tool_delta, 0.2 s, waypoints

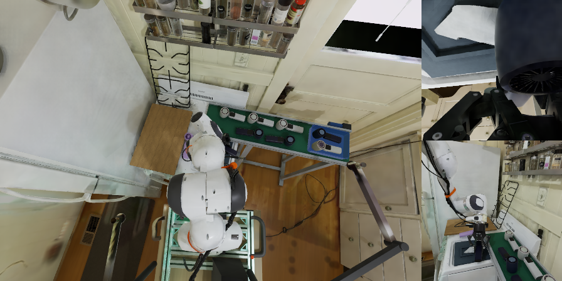R 88 1084 294, 49 84 -25, 45 1 90, 39. Camera 1152, -1 95 31, 100 1 0

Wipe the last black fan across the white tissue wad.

R458490444499527499461
